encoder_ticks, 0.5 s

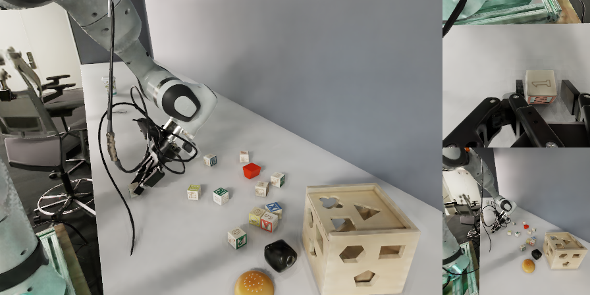R joints 6 14 4 -132 14 101 15, 306 120 23, -71 14 -69, 21 98 -1, 45. Camera 113 -591 471, 52 73 -44, 80 -60 -6
2118,2204,2088,550,2210,3203,2217,45

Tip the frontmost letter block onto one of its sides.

2123,2177,2085,538,2206,3199,2213,0
